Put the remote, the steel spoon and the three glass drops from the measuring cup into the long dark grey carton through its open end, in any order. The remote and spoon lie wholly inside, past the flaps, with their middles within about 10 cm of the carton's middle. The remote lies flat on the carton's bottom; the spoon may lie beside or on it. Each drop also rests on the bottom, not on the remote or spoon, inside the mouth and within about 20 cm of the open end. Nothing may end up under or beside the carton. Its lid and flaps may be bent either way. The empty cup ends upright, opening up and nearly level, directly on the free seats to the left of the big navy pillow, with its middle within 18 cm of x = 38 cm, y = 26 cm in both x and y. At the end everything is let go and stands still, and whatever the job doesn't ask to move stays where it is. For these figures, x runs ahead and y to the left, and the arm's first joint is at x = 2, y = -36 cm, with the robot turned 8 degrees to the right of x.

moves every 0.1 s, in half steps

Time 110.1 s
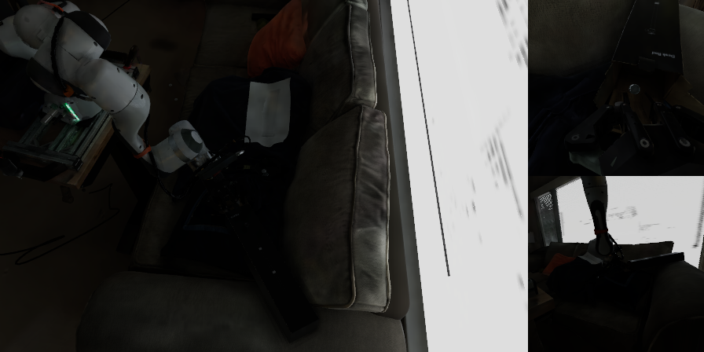C557 R477788403554551433425492434027e382655446

R495498509
R494498506
R494498506
R494498506
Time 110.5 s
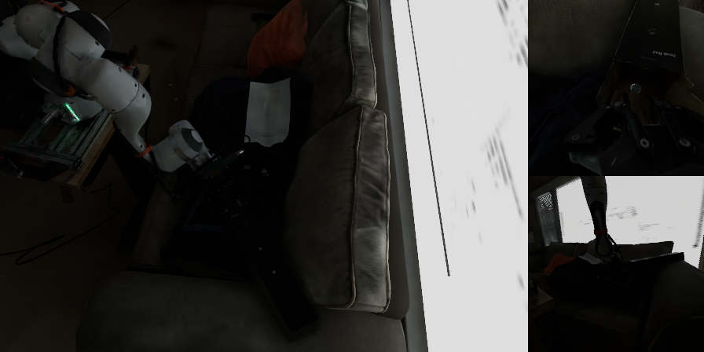C557 R477788404555550433425492434027e382655447

R494498504
R495498502
R496498501
R496498499
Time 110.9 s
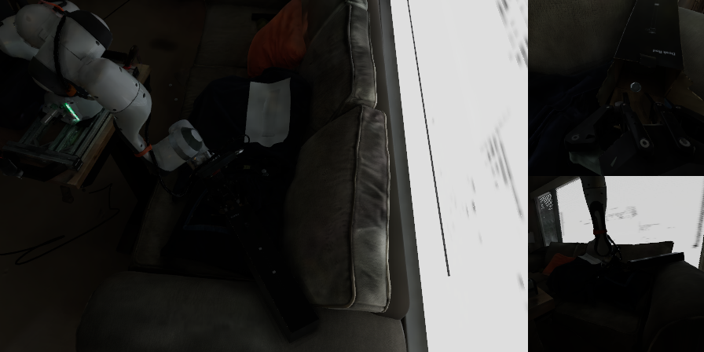C557 R476788404554550432425492434027e382655447

R496498499
R496498499
hold
hold
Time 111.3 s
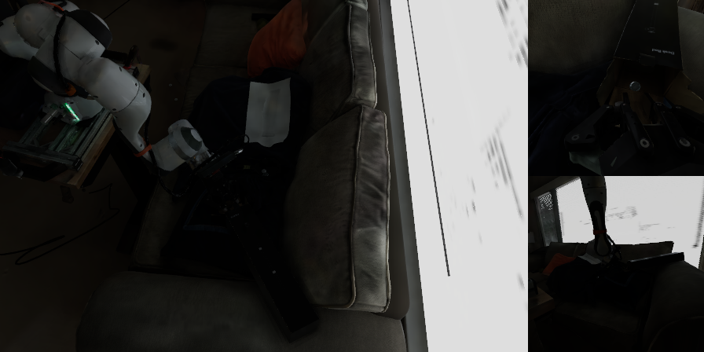C557 R476788404554550432425492434027e382655447

hold
hold
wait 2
R507500492500500500482
R511502487500500500482
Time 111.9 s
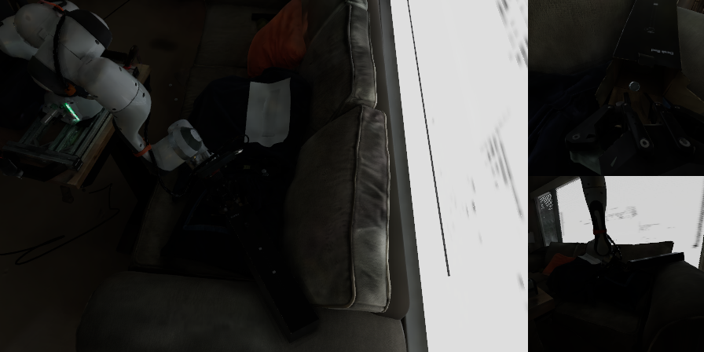C557 R476788404554550432425492434019e382654447

R517504482500500500484
R520508477500500500495
R525510477e521516512
R529512478e525516513
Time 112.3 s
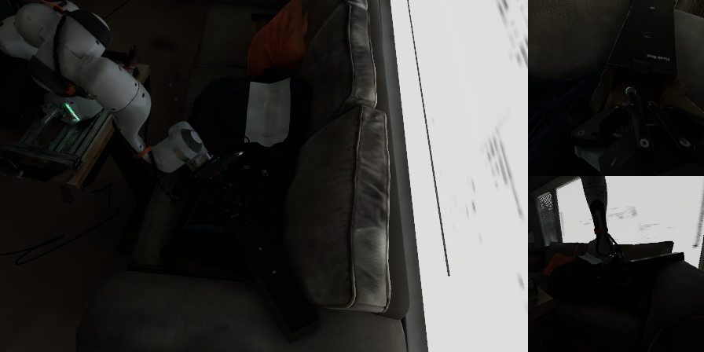C557 R476787401554549432425491434008e383654447

R532510479
R536508483
R528510486
R524512485
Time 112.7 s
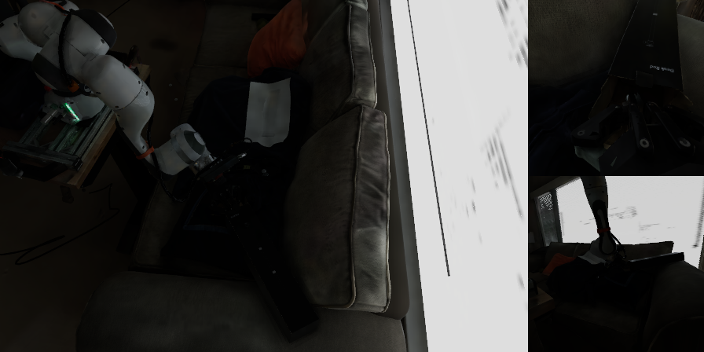C557 R479786398555548432426491434008e385655449

R520516486e520518511
R522518486e523520512
R519510488
R517504487
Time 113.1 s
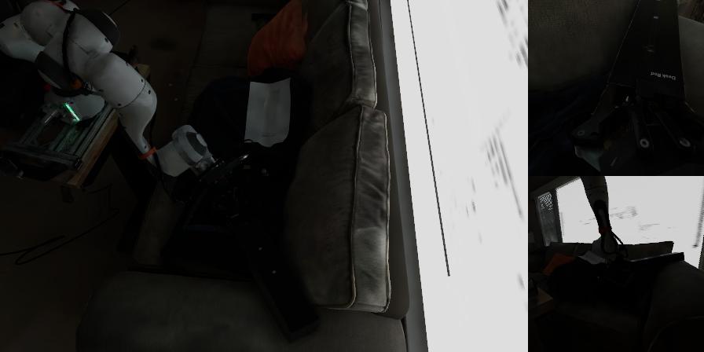C557 R481785396555548432426491434008e386655450

R511506491
R509508492
R508508496
R508508496
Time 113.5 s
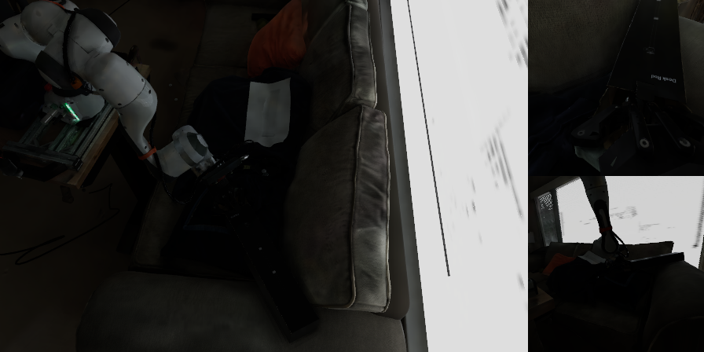C557 R481785396555548432426491434008e386655451

R508508496
R508508496
R508508496
R506508496
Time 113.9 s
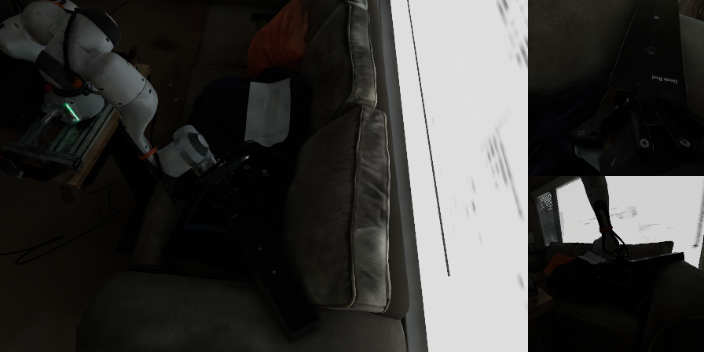C557 R482785396555549432425492434008e387655451

R505508498
R503508497
R501508498
R501508498
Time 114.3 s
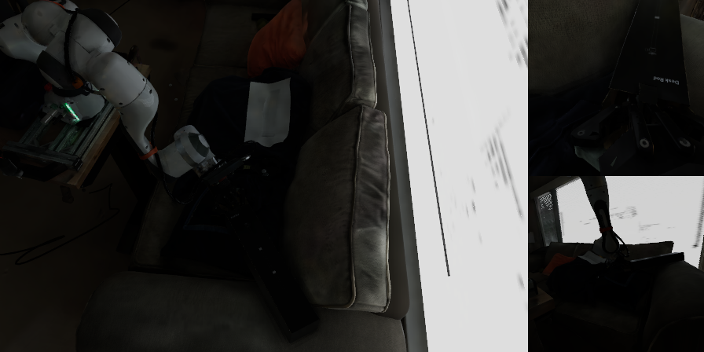C557 R482785396555549432425492434008e387655451

R501508498
R501506498
R501506498
R501506498
R501506498
R501506498
R501506498
R501506498
R501506498
R501506498
R494494511
R488482523
R476462551
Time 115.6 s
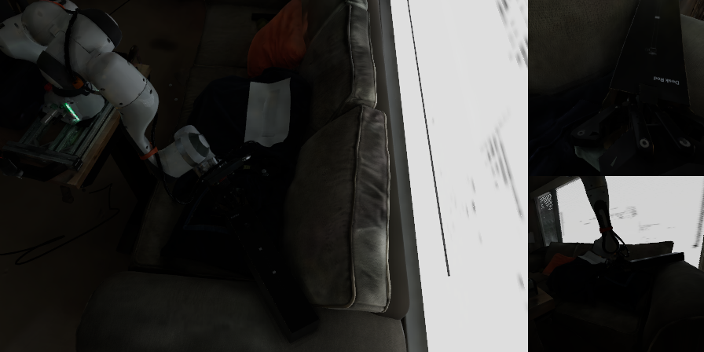C557 R482785396554550432425492434008e387655451

R463444578
R456430597501498503500
R450420601501500503500
R452422585e480396552
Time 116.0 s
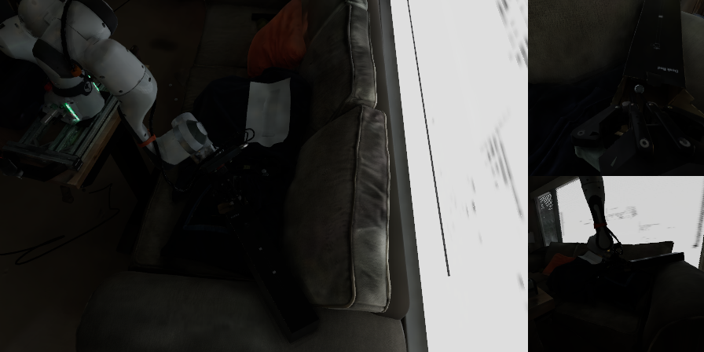C557 R479781407554553434425493434008e386647455

R458428587507502511500e479402556
R464436593514504520500
R470446583514502520500
R482454576517504525500
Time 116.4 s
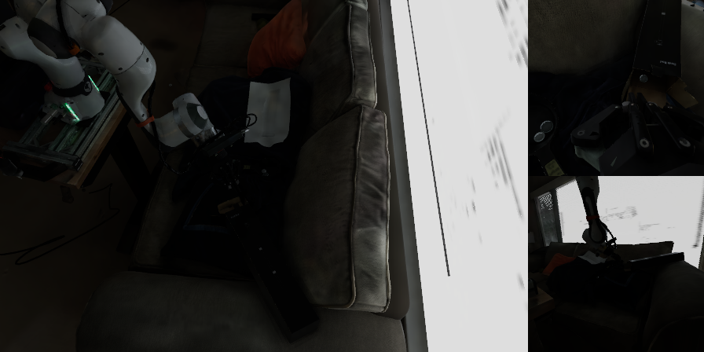C557 R478775418547562437424491435008e386639461

R487468569519506530500
R495482564523508538500
R508488558522508539500
R518494553524508540500
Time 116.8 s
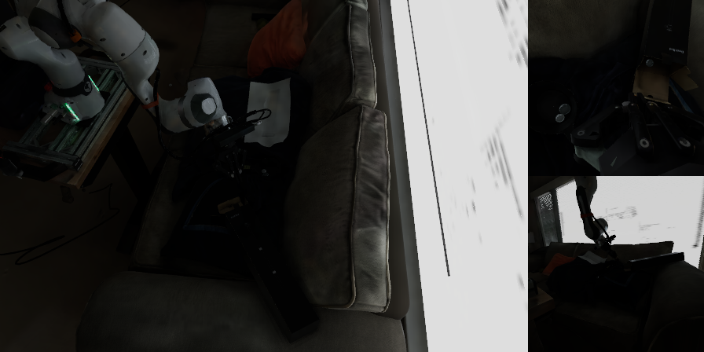C557 R479773428530577444422485439008e387636465

R520502551526506541500
R529512558532502536500
R533524564536498531500
R532536566540492520500
